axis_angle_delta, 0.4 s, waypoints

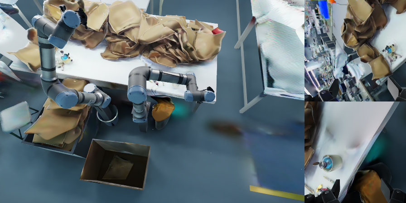R 110 -691 964, 50 16 -85, -72 -47 -51, 75. L 162 248 1495, 57 64 -52, -49 -24 -84, 88. Camera -621 -458 2162, 44 8 -89, 20 -98 1

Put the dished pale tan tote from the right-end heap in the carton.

right position: 17.2 -4.1 -0.6; rotation: 0.41 -0.47 -0.78 10.2; gripper: 7.5
left position: 0.0 0.0 0.0
